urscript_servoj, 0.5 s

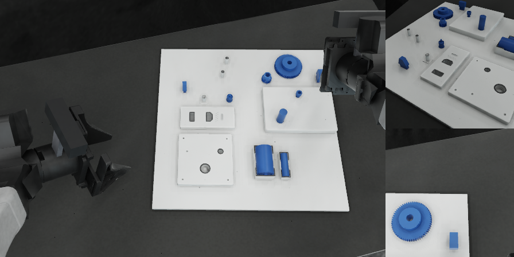R joints -13 115 88 -16 1 1, 511 -373 95, 71 -18 -68, -26 -97 -1, 32. L joints -6 120 87 -18 58 45, 471 76 90, 25 -88 -41, -96 -28 1, 73. Camera 169 6 763, 42 -11 -90, -27 -96 -1
servoj([-0.2348, 2.0046, 1.5294, -0.2710, 0.0148, 0.0238]) # right
rq_move(145) # right
servoj([-0.1049, 2.0913, 1.5125, -0.3055, 1.0096, 0.7936]) # left
rq_move(3) # left

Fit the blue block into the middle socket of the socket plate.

servoj([-0.2410, 2.0501, 1.5725, -0.3039, 0.0125, 0.0163]) # right
rq_move(146) # right
